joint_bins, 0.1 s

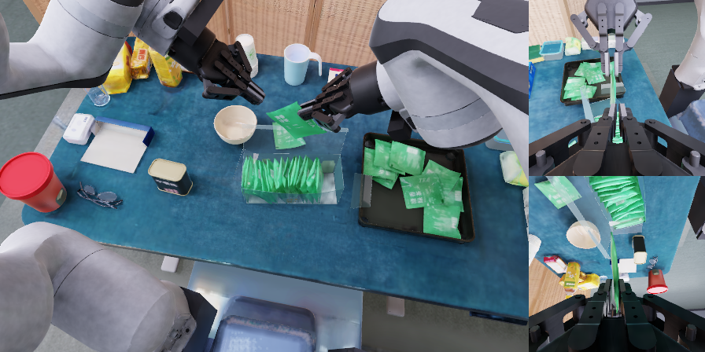R joints 19 -23 4 -146 58 128 34, 389 40 332, 3 71 -70, -100 5 0, 8. L joints -8 -23 19 -144 -47 102 76, 386 144 342, -4 -82 -58, -100 6 0, 5. Camera -4 -3 810, 45 15 -88, 31 -95 0

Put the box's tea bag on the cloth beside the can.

128 128 128 128 128 128 128 1 127 129 126 127 126 131 129 121
